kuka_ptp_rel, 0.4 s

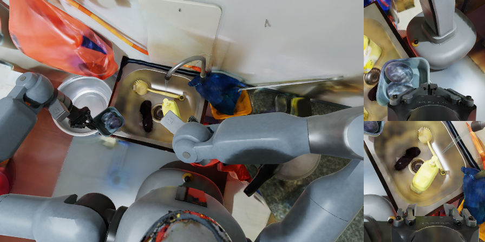R joints -120 -77 96 125 151 -34 53, 315 59 214, 29 12 -95, 86 -47 20, 55. L joints -55 9 101 -102 -11 -34 81, 248 409 108, -15 -39 -91, -83 55 -10, 4. Camera 150 30 1061, 21 5 -98, 23 -97 0

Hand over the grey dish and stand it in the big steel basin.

R: GRIP(55.7)
L: PTP_REL {A1 -4.48, A2 3.02, A3 4.11, A4 5.67, A5 -0.07, A6 3.55, A7 -5.01}
L: GRIP(0.0)
